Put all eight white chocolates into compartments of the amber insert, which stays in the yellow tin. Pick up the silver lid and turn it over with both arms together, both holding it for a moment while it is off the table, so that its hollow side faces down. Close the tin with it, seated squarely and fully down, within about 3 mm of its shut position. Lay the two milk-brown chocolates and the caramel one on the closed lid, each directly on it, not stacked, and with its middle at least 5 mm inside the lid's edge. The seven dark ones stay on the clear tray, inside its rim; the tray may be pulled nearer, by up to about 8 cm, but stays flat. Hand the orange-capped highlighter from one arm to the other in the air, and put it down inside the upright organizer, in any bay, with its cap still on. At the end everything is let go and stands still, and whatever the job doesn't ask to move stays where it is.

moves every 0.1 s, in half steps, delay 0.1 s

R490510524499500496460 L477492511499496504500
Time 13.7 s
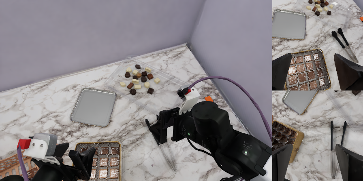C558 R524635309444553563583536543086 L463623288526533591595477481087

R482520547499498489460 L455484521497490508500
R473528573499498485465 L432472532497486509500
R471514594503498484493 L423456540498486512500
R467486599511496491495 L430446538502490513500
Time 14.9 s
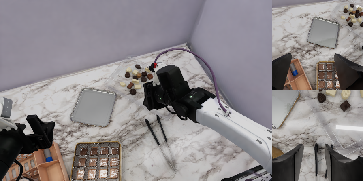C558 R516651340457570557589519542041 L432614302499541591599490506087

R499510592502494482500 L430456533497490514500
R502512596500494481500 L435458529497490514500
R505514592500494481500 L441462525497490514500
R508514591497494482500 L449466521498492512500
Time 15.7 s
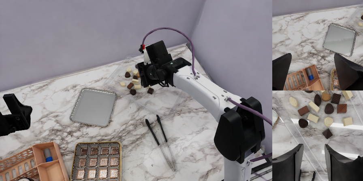C558 R515658367467577554589508544041 L417609310488544589599498515087

R518538553491494482500 L492476504504500506500
R516540539491494484500 L494474504505500504500
R516532528492496487500 L494478504505500504500
R515526520495496490500 L495488503
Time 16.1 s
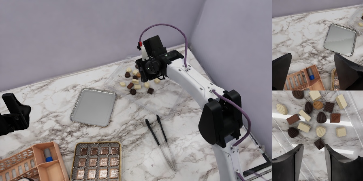C558 R515666377471582550589503546041 L416607310487543589599499514087

R515518513496498492500 L496498501
R511514510
R508510513
R508510513501498498500
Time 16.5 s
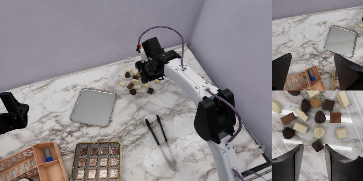C558 R516670378473585546588502547041 L416606310487543589599500515087

R508512515
R508516515499498497500
R507514517
R507506517
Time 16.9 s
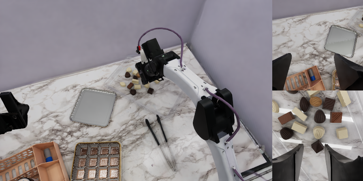C558 R516673378474586545588502547041 L416606310487543589599500515087

R508496513
R506488513
R506486513
R506486513
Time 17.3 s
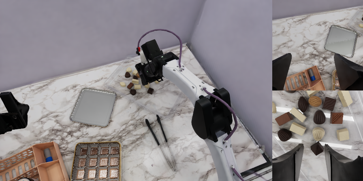C558 R516675378475586544588502547041 L416606310487543589599500515087

R506488513
R506496508
R502504501
R499508496
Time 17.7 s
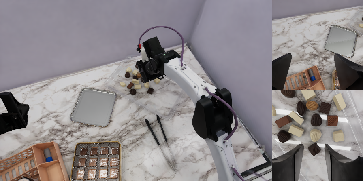C558 R517672380474585546588501547041 L416606310487543589599500515087

R497506495
R497504497
R497502497
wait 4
R498518499498498499500
R499534502496496499500
R499544504496494499500
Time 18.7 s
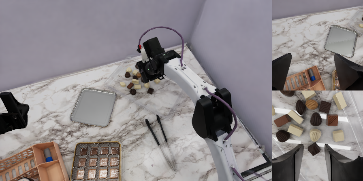C558 R517673380474585545588501547041 L416606310487543589599500515087

R499548504496494499500
R498532506
R499524510
R499520510
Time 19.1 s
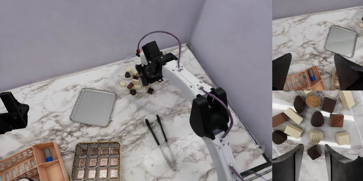C558 R517679379474587542587502549041 L416606310487543589599500515087

R499522510
R502528507
R502530507
R502528507
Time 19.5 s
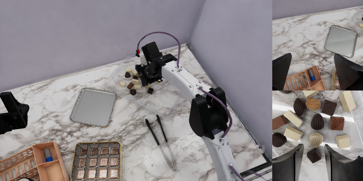C558 R517680380474587543587502550041 L416606310487543589599500515087

R502526507
R502524507
R503518505
R503516505
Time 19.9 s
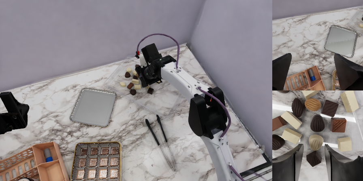C558 R516683381474587542587502550041 L416606310487543589599500515087

R503512503
R503512503
R503512503
R503512503
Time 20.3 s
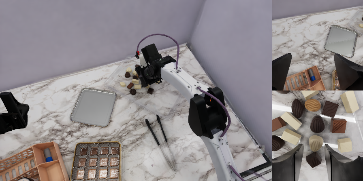C558 R516683381473586543587502550041 L416606310487543589599500515087

R503510503
R503506503
R503504503
hold
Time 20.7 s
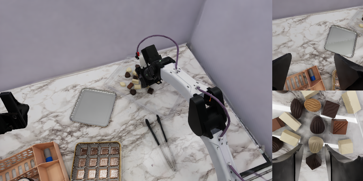C558 R516685381473587543587502550041 L416606310487543589599500515087

hold
hold
hold
hold
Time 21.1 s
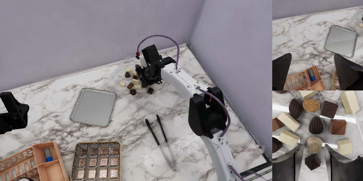C558 R517685381473586543587502550041 L416606310487543589599500515087

hold
hold
R499500497498500499474
R501498498498500499474
R501498498498500499481
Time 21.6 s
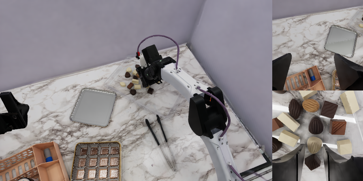C558 R517685381473586543587502550034 L416606310487543589599500515087

R500498500498500499489
R500498500498500499489
R500498500498500499489
hold
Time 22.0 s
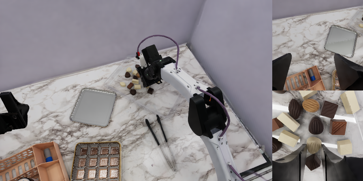C558 R517685381474587543587502550027 L416606310487543589599500515087

hold
hold
hold
R501470496504500501490
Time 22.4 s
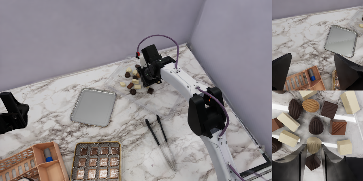C558 R517685381474587542587502550027 L416606310487543589599500515087

R502444494506500502490
R500416487507498504490
R496388482511498506490
R476378465513490506490
R454370455516484508490
R444384452516482508490
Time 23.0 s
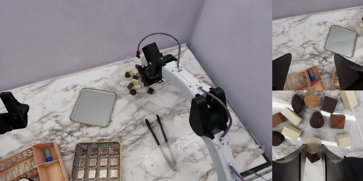C558 R517680379474587541586502550027 L416606310487543589599500515087

R429410436513476506490
R422432425509472505490
R424444420507470504490
R443444443509478505490
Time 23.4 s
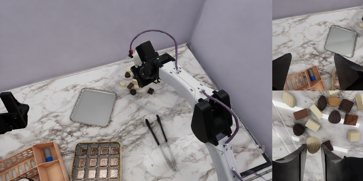C558 R509672371468586540581502559027 L416606310487543589599500515087

R445434444513478506490
R446428442514478509490
R437426428514474509490
R442426445516478509490
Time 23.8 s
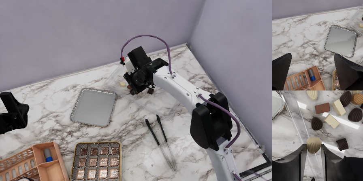C558 R503672364466587536575502566027 L416606310487543589599500515087

R437426443515478511490
R439430442515476511490
R439434431513474511490
R449436445513478511490
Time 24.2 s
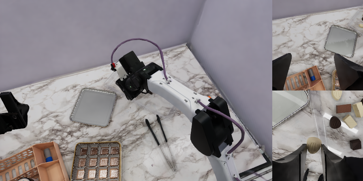C558 R495669354462587532567502574027 L416606310487543589599500515087

R444434439515478513490
R444434435515476513490
R443436424513474511490
R448436441513478513490
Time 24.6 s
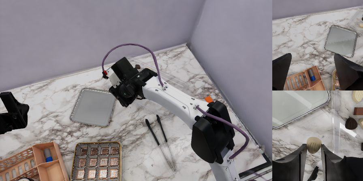C558 R488667344458586528559502581027 L416606310487543589599500515087

R448438434513478513490
R452442429513478513490
R449444418511474512490
R456442437512480515490
